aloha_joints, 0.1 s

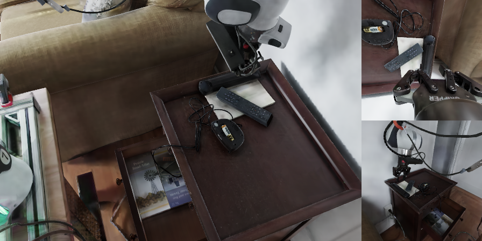R joints 35 48 -28 -93 46 131 -23, 664 169 353, -3 23 -97, -8 97 23, 59. Camera 303 -386 1026, 18 52 -83, 95 -32 0
[0.605, 0.841, -0.492, -1.625, 0.810, 2.290, -0.403, 0.66]

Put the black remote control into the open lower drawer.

[0.601, 0.861, -0.480, -1.622, 0.825, 2.310, -0.407, 0.66]
